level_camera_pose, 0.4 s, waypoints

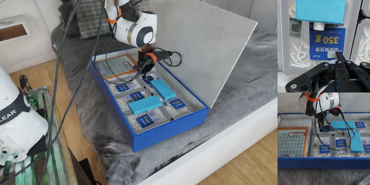R -36 594 822, -14 99 -1, -84 -13 -52, 0. Camera 682, -7 65 76, 99 11 0
R491649455486599499416487448000

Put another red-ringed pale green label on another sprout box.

R487636463487599500415488449036
